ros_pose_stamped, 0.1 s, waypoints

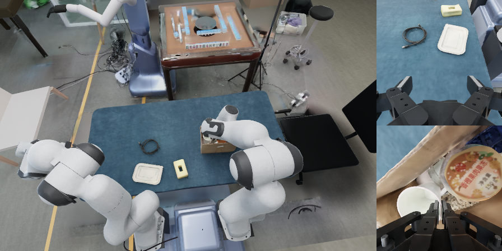R 432 -195 127, 3 20 -98, -64 -75 -17, 5. L 348 547 197, 1 -71 -71, -100 -2 0, 85. Camera -101 -3 1233, 50 -3 -86, -11 -99 -3
right_pose: {position: {x: 0.4323, y: -0.1950, z: 0.1268}, orientation: {x: -0.935, y: 0.341, z: 0.022, w: 0.099}}
right_gripper: {position: 0.0051}
left_pose: {position: {x: 0.3481, y: 0.5472, z: 0.1966}, orientation: {x: 0.661, y: -0.645, z: 0.273, w: 0.269}}
left_gripper: {position: 0.0848}

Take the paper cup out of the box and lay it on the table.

right_pose: {position: {x: 0.4306, y: -0.1993, z: 0.1479}, orientation: {x: -0.933, y: 0.343, z: 0.026, w: 0.104}}
left_pose: {position: {x: 0.3483, y: 0.5477, z: 0.1972}, orientation: {x: 0.661, y: -0.648, z: 0.269, w: 0.265}}
left_gripper: {position: 0.0850}
